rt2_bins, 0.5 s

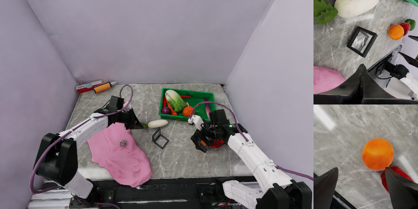R 235 -242 110, 33 38 -87, 79 -61 3, 84. L 322 72 129, 24 -70 -67, 8 -68 73, 0. Camera -73 5 823, 62 -3 -79, -4 -100 1

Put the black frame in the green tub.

0 124 187 124 156 108 127 3 131 115 116 127 128 128 255
